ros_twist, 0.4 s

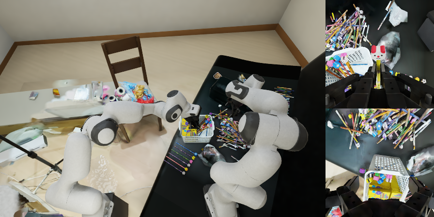R 501 -519 303, 0 24 -97, -100 -2 0, 85. L 396 -286 303, -24 -50 -83, -90 43 0, 7. Camera -155 -43 1369, 56 -2 -83, -7 -100 -3

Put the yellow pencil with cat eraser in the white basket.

right_twist: {linear: {x: 0.000, y: 0.000, z: 0.000}, angular: {x: 0.00, y: 0.00, z: 0.00}}
right_gripper: {position: 0.085}
left_twist: {linear: {x: 0.035, y: -0.151, z: 0.005}, angular: {x: -0.30, y: 0.20, z: 0.09}}
left_gripper: {position: 0.000}
